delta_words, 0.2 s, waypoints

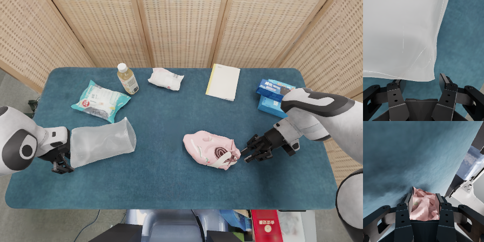R 286 707 123, -72 54 -43, -1 -63 -77, 38. L -454 719 92, 9 96 -25, 38 -27 -88, 55. Camera 754, 1 93 37, 100 -1 0

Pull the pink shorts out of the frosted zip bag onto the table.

R right 29 up 51 away 11 tipaway 0 open 28 L left 36 up 29 near 28 tipaway 0 open 23
